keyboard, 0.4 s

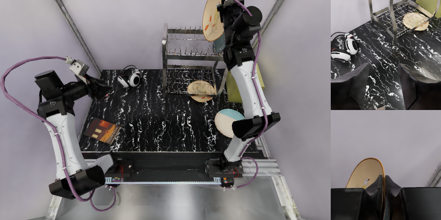R 237 238 630, -5 -45 89, 90 -40 -15, 6. L -271 470 410, 63 21 75, 77 -1 -64, 51. Camera 853, -1 86 51, 100 1 0

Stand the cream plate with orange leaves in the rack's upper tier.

R> d1 f21 w35 i2 e7 l2 x6
